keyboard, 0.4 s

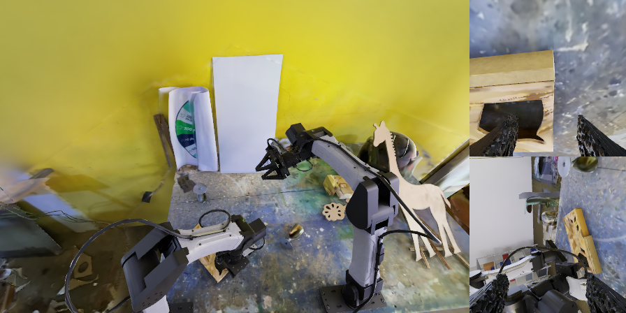R 91 555 436, -88 43 -22, 42 90 8, 64. L -33 771 180, -16 98 -14, 65 0 -76, 50. Camera 810, -1 73 68, 100 2 0

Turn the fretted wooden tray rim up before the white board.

L> f8
